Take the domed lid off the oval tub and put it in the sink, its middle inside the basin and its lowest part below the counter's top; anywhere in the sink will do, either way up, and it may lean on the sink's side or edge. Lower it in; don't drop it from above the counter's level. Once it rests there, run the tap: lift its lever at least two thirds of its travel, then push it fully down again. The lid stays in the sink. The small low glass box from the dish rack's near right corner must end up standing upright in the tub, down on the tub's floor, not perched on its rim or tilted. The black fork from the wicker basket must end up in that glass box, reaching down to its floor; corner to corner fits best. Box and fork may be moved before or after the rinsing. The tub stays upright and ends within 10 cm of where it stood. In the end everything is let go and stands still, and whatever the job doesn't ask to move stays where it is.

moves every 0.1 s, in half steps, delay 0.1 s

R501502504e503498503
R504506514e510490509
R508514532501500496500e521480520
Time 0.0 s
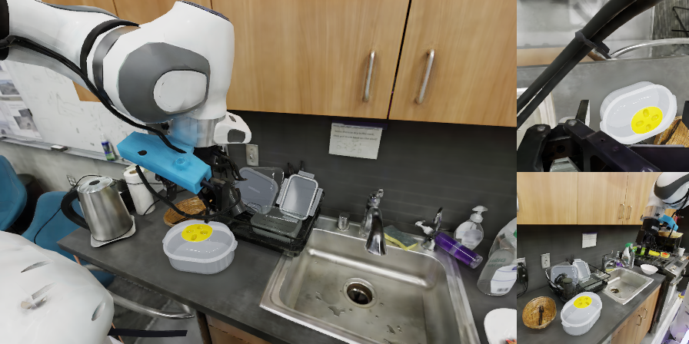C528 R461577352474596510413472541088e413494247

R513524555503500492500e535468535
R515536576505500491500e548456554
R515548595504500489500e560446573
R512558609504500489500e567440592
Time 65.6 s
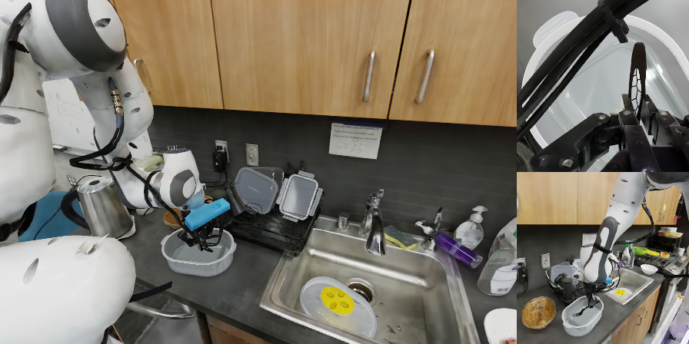C528 R444658408506600495427501431014e426498348

R497538509501506504490
R495532509503504505490
R495522509503504505490
R493520508503504505490
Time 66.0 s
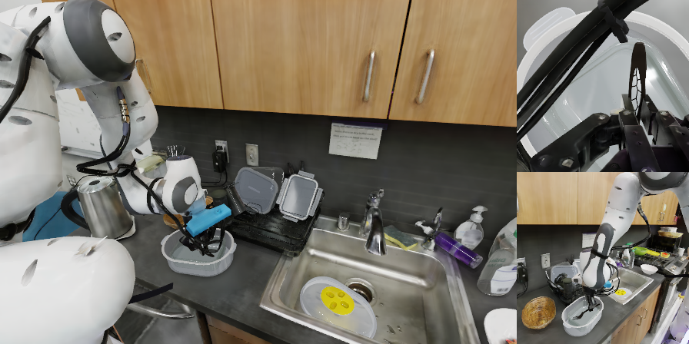C528 R444662408506600495427501432014e426501352

R494518506503504505490
R494520506503504505490
R494522506503504505490
R496520507
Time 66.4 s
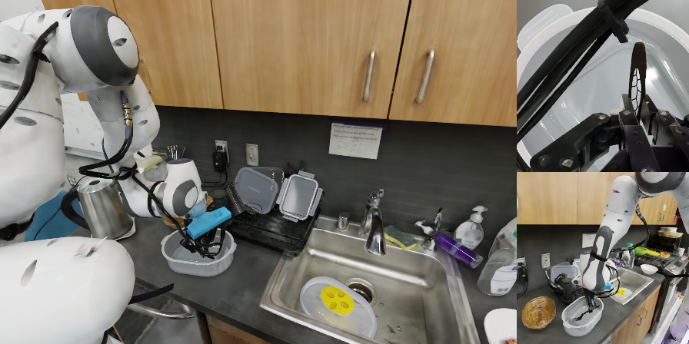C528 R444664408506600495427501432014e426502353

R496514507
R496510507
R494504506
R494504504
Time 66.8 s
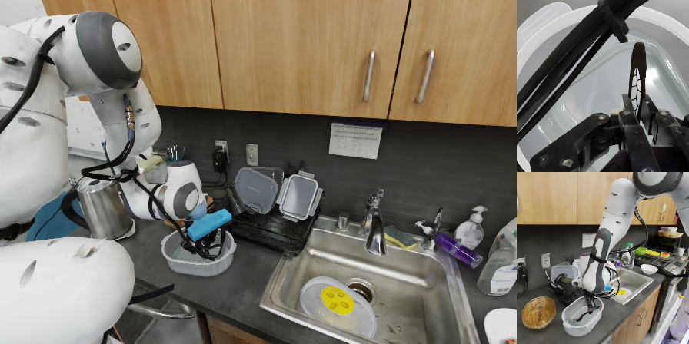C528 R444665408506600495427501432014e427503354

R494504504
R494504504
R497504503
R497504501
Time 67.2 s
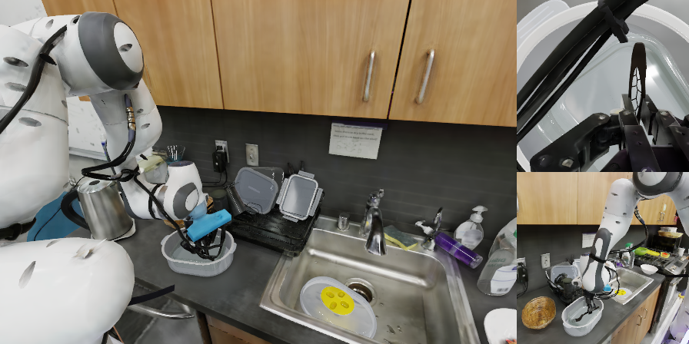C528 R444665409504600496425500434014e427503354

hold
hold
hold
R501500498498498499514
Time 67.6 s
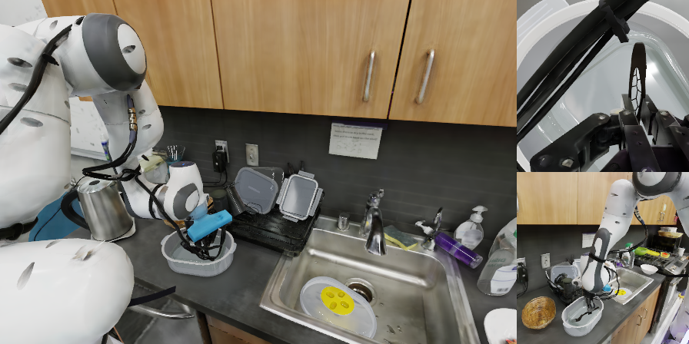C528 R444666409503600496425500433014e428504355

R501500498498498499512
R501500498498498499512
hold
R499496502
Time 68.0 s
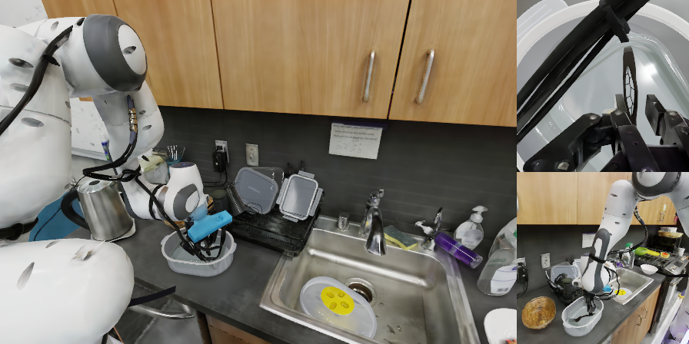C528 R444666409503600496426500433026e428504355

R499494502
R499494502
R500496500
R499496497
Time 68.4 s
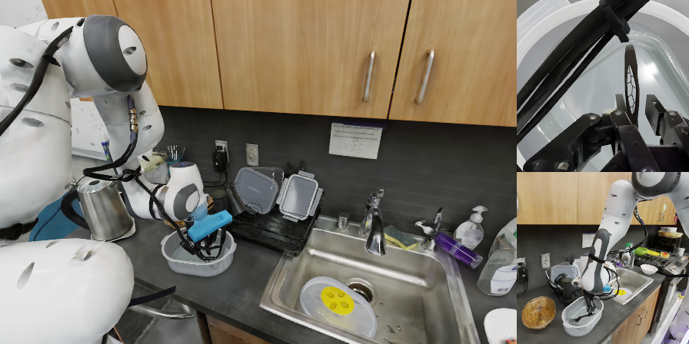C528 R444666409503600496426500433026e428504355

R499496497
R499496496
R501496496
R503496499
R503496499
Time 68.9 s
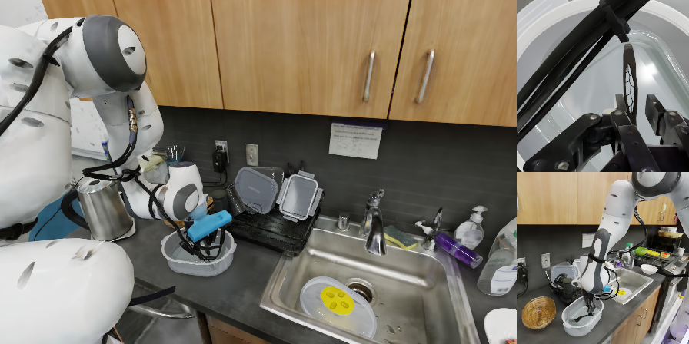C528 R443666409503600496426500432026e428504355

R503496499
R501496498
R501466498
R501436498
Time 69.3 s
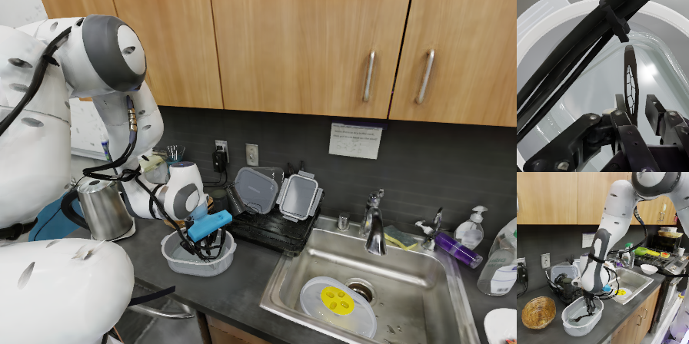C528 R444666409504600495426500432026e427503353

R501402492500502500513
R501378484502502501513
R502368467502504501537
R503368453502504501528
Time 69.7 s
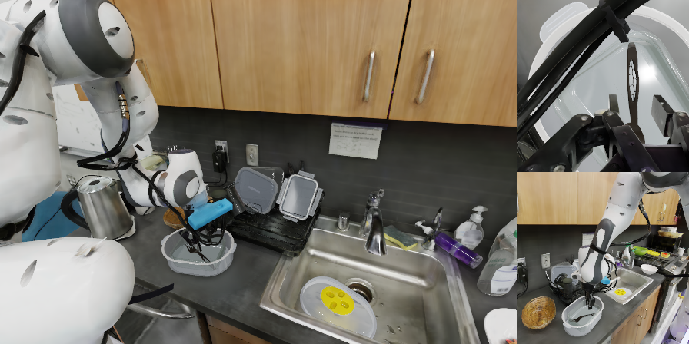C528 R445650410504600495427500431044e428494343

R504376444502504501540
R504386444502504501540
R500422456502506501531
R495454469502506501522
